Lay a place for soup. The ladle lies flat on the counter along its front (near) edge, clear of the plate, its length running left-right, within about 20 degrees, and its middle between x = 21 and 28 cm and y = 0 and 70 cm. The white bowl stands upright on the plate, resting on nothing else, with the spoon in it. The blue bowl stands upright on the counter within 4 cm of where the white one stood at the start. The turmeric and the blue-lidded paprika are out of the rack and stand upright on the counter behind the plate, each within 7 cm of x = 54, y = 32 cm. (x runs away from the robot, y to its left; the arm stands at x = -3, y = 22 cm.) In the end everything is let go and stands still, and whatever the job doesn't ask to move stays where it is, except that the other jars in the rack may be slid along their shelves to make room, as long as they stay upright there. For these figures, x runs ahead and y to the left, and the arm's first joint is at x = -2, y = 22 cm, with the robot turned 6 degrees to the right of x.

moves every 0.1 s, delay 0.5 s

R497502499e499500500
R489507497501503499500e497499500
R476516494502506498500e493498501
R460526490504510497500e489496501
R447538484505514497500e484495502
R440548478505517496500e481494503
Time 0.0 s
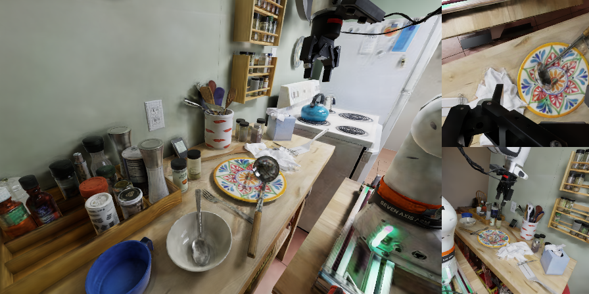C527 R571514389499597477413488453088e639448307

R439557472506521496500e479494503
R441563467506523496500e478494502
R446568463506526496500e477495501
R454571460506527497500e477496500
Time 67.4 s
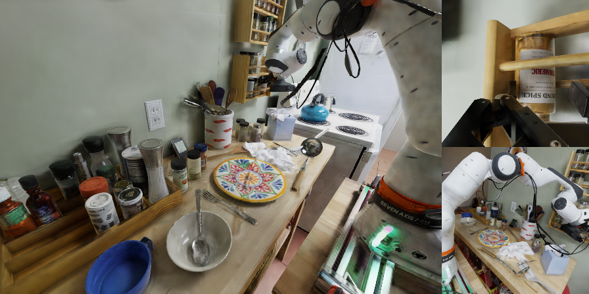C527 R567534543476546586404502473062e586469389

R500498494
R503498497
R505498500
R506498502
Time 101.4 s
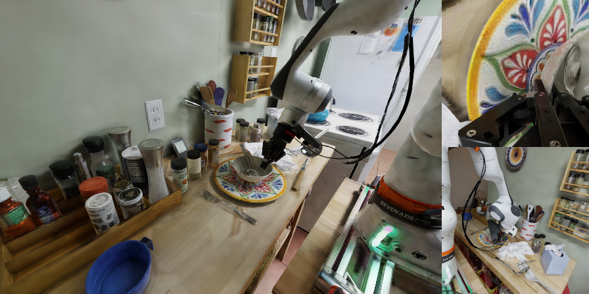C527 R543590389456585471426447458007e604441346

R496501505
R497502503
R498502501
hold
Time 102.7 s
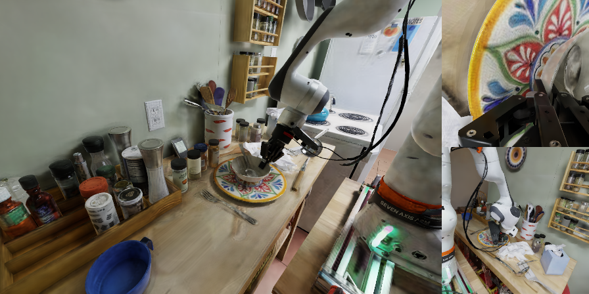C527 R542592391455585474426447457007e603442348

R528456511
R515445497
R499440481
R486452464499502498513
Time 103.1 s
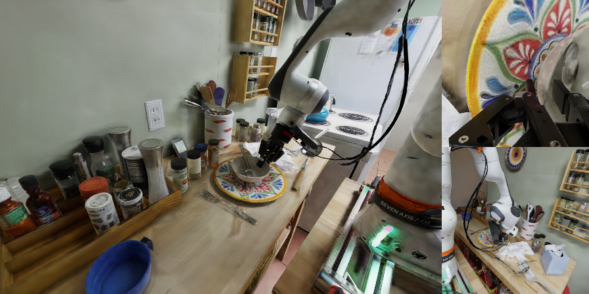C527 R541591392454585474427447457032e604441346

R482466453500502495513
R484480452500503494510
R485491453500504492500
R485499457501505492500
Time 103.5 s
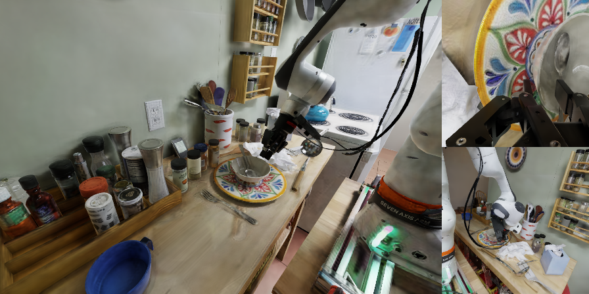C527 R543578396452584474428446457032e610440339

R485503460502506493500
R483505460502507493500
R482505461502508493500
R482505463502508493500
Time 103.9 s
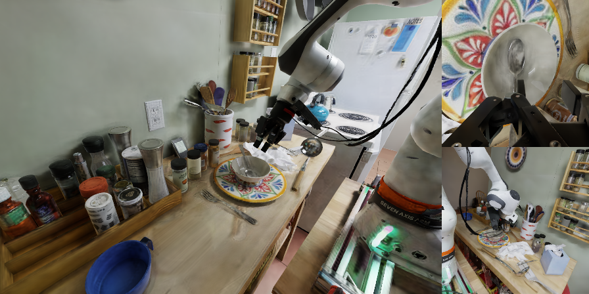C527 R535569385453585474427447457045e617440327

R481504463502508494500
R480504463502507494500
R480504465501507494500
R477504465501507494500
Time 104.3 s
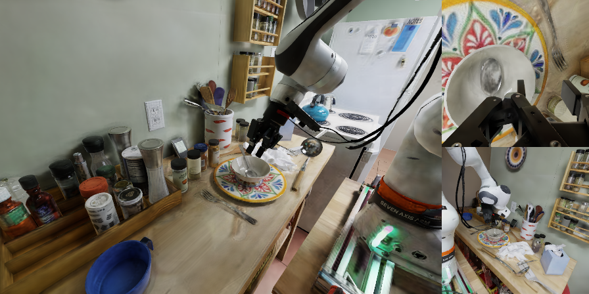C527 R527569373457588477423452459045e619440322

R475504465501508494500
R474505466501507494500e483500497
R473507466501507493500
R472508466501507493500
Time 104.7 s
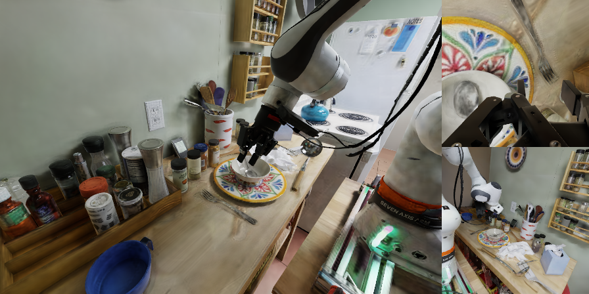C527 R519569362461590481419457461045e619441319

R472508470501507493500
R471508471501507493500
R470509471501507493500
R471509472501506493500
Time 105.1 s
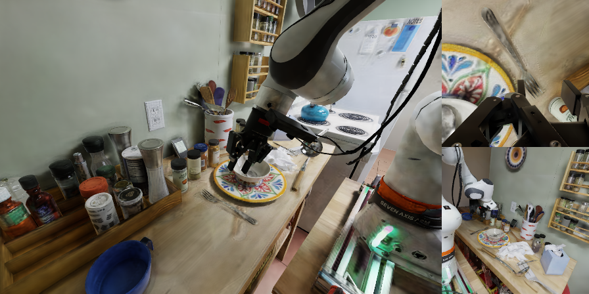C527 R512569350463592484415460465045e618441317

R470509470501506493500
R469508469501507493500
R469507470500507493500
R468507468500507494500
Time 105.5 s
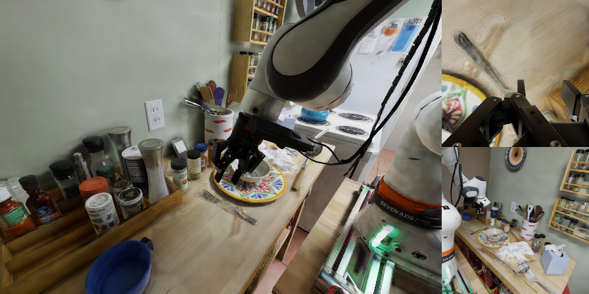C527 R503569338467594488412465469045e613442316

R467506468500507494500
R468506468499507494500
R470505469498506495500
R475505476496506496500
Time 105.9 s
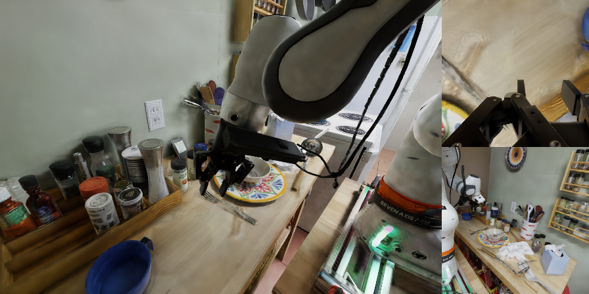C527 R494570326473596492408472472045e605442318

R476506476495506495500
R478508476496506494500
R483509479497505494500
R486514481499504494500
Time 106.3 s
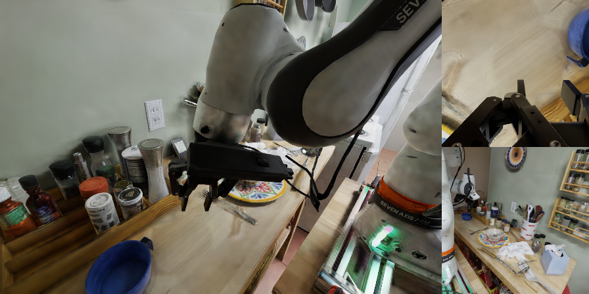C527 R487571318476597498406476475045e597442325

R488516486500503495500
R489517491501502496500
R490516493501502497500
R492515496501502497500
